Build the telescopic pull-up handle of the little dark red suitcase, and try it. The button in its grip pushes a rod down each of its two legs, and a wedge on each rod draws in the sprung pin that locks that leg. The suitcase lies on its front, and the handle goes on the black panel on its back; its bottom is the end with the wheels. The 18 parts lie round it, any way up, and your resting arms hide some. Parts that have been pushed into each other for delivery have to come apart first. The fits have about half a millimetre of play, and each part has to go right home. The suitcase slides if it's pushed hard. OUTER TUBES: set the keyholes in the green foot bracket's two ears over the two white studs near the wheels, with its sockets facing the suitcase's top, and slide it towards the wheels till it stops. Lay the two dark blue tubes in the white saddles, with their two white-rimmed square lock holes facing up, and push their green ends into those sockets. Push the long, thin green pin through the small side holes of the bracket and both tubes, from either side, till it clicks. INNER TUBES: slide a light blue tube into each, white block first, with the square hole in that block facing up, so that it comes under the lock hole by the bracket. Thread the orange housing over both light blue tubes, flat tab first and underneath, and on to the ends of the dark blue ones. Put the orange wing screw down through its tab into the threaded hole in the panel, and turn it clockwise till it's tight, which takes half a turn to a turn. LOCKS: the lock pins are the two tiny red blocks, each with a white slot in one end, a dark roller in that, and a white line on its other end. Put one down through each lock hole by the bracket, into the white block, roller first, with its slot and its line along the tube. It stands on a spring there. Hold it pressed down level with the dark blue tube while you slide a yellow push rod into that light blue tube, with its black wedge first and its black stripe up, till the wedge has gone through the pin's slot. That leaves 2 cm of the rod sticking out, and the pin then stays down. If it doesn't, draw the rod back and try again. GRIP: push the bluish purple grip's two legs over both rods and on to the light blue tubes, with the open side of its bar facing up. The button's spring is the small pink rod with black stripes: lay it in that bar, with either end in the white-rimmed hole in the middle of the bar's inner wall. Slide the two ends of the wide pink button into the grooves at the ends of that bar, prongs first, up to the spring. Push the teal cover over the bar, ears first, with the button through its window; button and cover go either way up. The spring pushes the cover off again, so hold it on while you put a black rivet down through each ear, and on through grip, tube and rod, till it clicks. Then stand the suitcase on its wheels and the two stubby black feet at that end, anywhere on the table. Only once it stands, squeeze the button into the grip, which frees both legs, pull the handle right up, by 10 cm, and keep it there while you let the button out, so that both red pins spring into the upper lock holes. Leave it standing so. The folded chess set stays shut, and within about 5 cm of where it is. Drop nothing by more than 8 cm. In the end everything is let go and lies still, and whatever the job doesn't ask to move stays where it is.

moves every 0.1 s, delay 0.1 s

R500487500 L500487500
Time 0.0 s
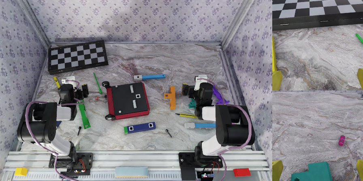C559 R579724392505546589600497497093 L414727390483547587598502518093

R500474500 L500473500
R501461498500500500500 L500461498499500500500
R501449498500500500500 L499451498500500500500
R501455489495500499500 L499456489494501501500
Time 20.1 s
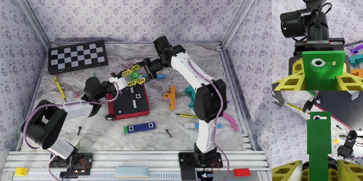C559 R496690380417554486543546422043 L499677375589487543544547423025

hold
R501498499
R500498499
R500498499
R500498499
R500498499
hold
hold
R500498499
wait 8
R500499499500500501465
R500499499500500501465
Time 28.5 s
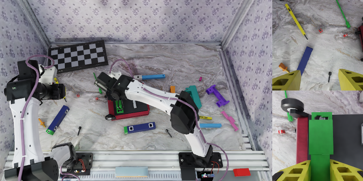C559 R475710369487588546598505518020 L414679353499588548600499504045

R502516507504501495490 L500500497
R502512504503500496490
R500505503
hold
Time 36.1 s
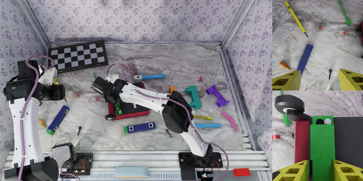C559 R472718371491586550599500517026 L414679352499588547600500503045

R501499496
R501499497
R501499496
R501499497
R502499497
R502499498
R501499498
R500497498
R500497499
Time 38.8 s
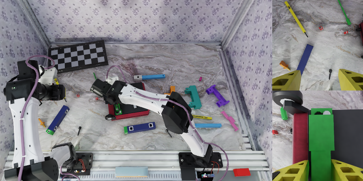C559 R473718369493587549599498517026 L414679352499588547600500503045

R498497502
R500497501
R500498500
R500498500
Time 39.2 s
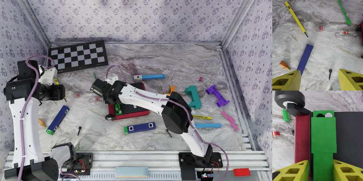C559 R472718369492586550599499517026 L414679352499588547600500503045

R500498500
R500498500
hold
hold
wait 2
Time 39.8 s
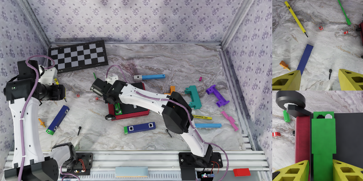C559 R472717369492586550599500517026 L414679352499588547600500503045

hold
hold
R500487500500500499513
R500473499500500499513
R506461495498497499529
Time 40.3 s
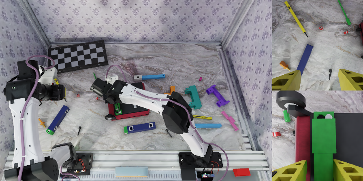C559 R472715369491586550598500517038 L414679352499588547600500503045

R513457489495494499522
R531462474488482497511
R542463464484472497500
R549470456483462498500
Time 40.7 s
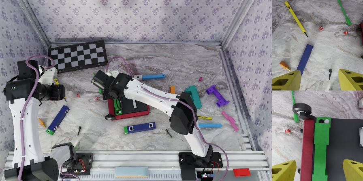C559 R475702366484588545597504526059 L414679352499588547600500503045

R549481452484454497500
R543499451487448497500
R537513453490445498500
R532526456494444500500
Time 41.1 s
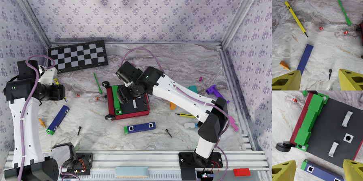C559 R495693354469592523576510565059 L414679352499588547600500503045

R527531459499443503500
R519538464504443507500
R513543467508443510500
R506548473510447512500
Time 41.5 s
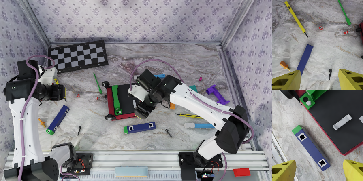C559 R508705341462593503534511593059 L414679352499588547600500503045

R502550478512451513500
R493544485511461513500
R487538490510469513500
R480528496507479511500
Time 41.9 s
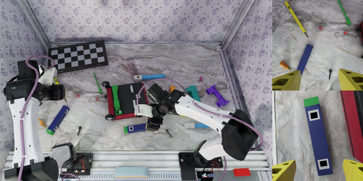C559 R512721335458590494498506600059 L414679352499588547600500503045

R479524499504487508500
R482516500501492505500
R488514497498495503500
R492511493497496501500
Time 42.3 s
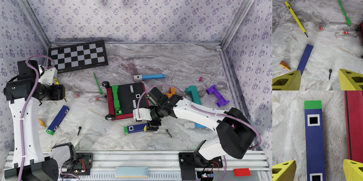C559 R508725336451587496486497599059 L414679352499588547600500503045

R494511492495497500500
R496511491495497499500
R496511491495497499500
R497510492495497499500
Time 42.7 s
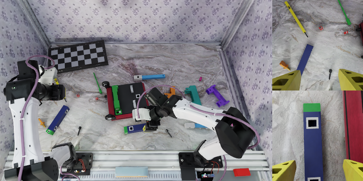C559 R507727336451587495485497599059 L414679352499588547600500503045

R499506494496498500500
R500503497
hold
hold
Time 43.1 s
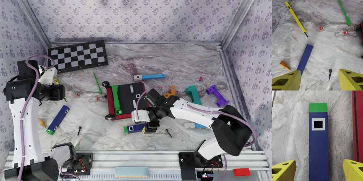C559 R507728334451587491483500599059 L414679352499588547600500503045

hold
hold
R497510500
R494519499
R492523499
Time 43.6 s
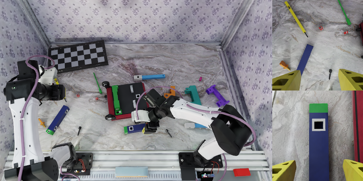C559 R506730334451587491483501598059 L414679352499588547600500503045

R491520499
R489514502
R490512504503502501500
R492508504502503501500
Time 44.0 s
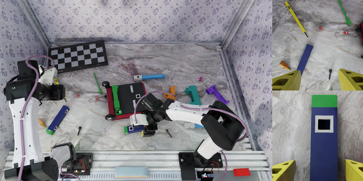C559 R504737333451587489480502598059 L414679352499588547600500503045

R495504504502503500500
R497501505502503500500
R499500504501503499500
R500501503501503499500
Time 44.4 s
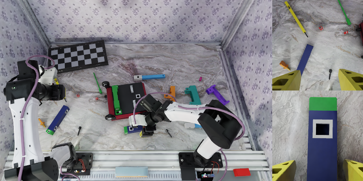C559 R503738333450586489480501598059 L414679352499588547600500503045

R500501503501503498500
R500501502501502498500
R501501502
R501500502
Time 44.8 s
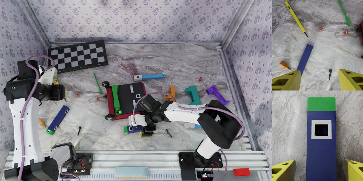C559 R503738333451586490482501598059 L414679352499588547600500503045

R500499502
hold
hold
hold
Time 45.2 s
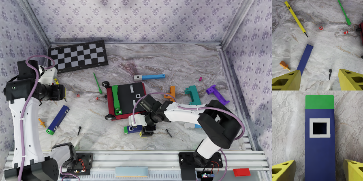C559 R503739333451587491483500598059 L414679352499588547600500503045

hold
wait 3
R499499500500500500460
R500499500500500500460
R501500499500500500478
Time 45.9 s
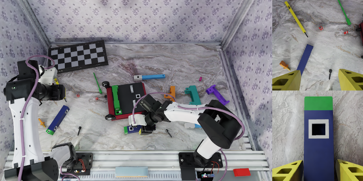C559 R503738334451587491483500598035 L414679352499588547600500503045

R500500500500500500488
R500500500500500500488
R500500500500500500488
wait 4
R501485499
R501470498
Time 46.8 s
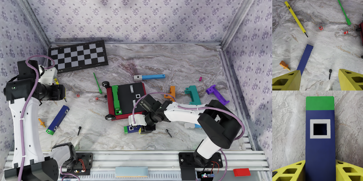C559 R503738333452587491483501598030 L414679352499588547600500503045

R504452494497501503490
R506438489495503507490
R510428494492504509490
R513424500489504508490
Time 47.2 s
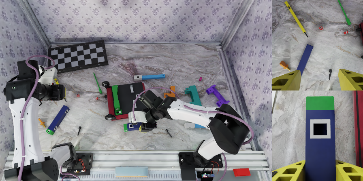C559 R504726333450586491483501599030 L414679352499588547600500503045

R510445527493503501490
R507467544498500494490
R505496548501496487490
R506516547502493483490
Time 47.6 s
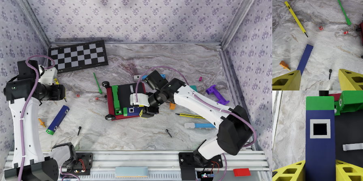C559 R503707346447585493490502599030 L414679352499588547600500503045

R508520537504493484490
R507515532505493487490
R502511519504495491490
R497509511503496494490
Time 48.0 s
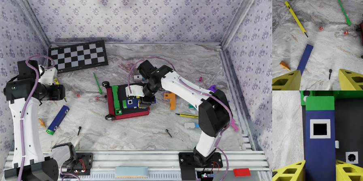C559 R502713358460591493485501599030 L414679352499588547600500503045

R493509503502497496490
R490508499501497498490
R491504498
R495502500
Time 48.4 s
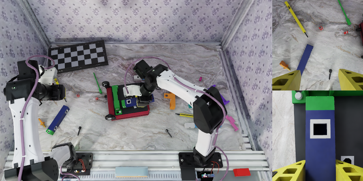C559 R500715360464593493483501599030 L414679352499588547600500503045

R498500503
R499499503
R499500503
R499500503
R499500502
hold
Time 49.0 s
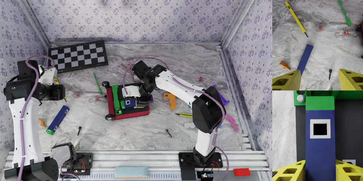C559 R500715359464593493482501598030 L414679352499588547600500503045

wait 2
R497502501
R494504502
R494503501
R495502501
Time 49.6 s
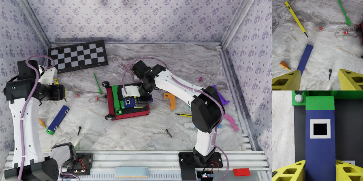C559 R499716360465593493482501598030 L414679352499588547600500503045

R496499500
R496499501
R496499501
R496498501
R496499501
R497499500
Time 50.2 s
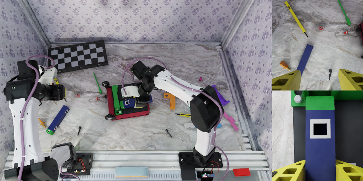C559 R498717360465593493482501598030 L414679352499588547600500503045

hold
hold
hold
hold
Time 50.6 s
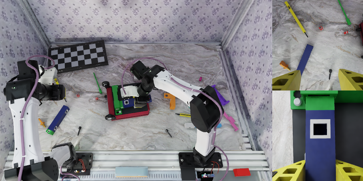C559 R498716360464593493482500598030 L414679352499588547600500503045

R499500499
R497500499
R496500498
R495500499499500500490
R495500499
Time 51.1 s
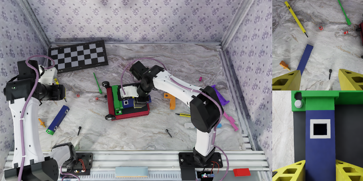C559 R497716359464593493482500598030 L414679352499588547600500503045

R494500499
R496500499
R498500499
hold
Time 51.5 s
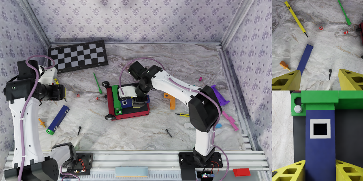C559 R495716359464593493482500598030 L414679352499588547600500503045

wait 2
R501501500499501501490
R501503501498501503490
R501504501498501505490
R500505500498500507490
R500506499498500509490
R499506500498500509490
R498506500499500509490
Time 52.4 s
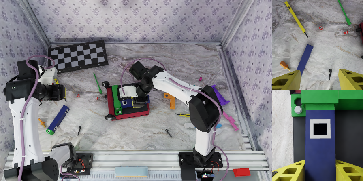C559 R495717359460591492482501598030 L414679352499588547600500503045

R498506499499500509490
R494505498499500507490
R489503497500499505490
R487501497500499505490
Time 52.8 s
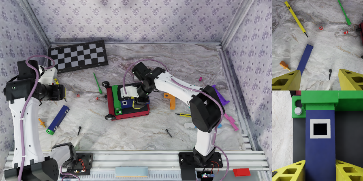C559 R495718359455589490482502598030 L414679352499588547600500503045

R483500497500499505490
R484500497500499505490
R487500498500499505490
R493499499500499504490
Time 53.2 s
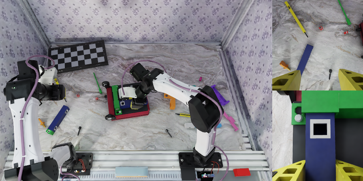C559 R492718359454588491482501598030 L414679352499588547600500503045

R495499499500499503490
R496499499500499503490
R496499499500499503490
R496499499500499503490
R496500499500499503490
R496500499500499503490
R497499499
R497499499
